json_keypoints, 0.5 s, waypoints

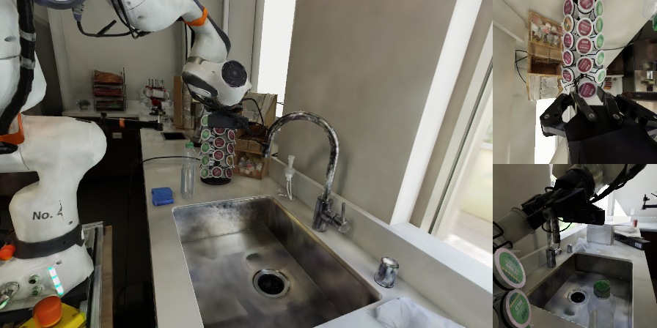R 517 290 334, 26 88 -41, -96 29 2, 49. Camera 155 -610 452, 46 83 -32, 89 -46 7
{"arm": {"points": [486.1, 184.6, 382.7, 550.4, 279.6, 333.3, 484.3, 299.9, 334.7]}}

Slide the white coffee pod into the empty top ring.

{"arm": {"points": [496.9, 202.2, 376.7, 544.7, 301.1, 326.1, 516.3, 310.3, 326.1]}}
